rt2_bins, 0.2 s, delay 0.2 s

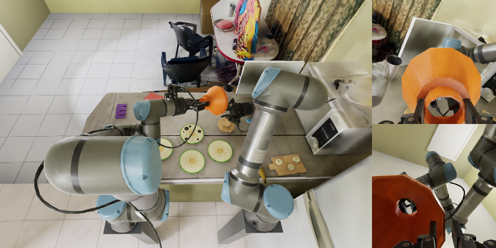R 408 -148 224, -45 83 34, -84 -26 -48, 22. L 419 -48 290, 44 -83 -34, -69 -56 46, 48. Camera -191 47 997, 57 -2 -82, -1 -100 1

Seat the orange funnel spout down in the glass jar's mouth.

0 127 130 129 127 128 127 191 128 128 128 128 128 128 231
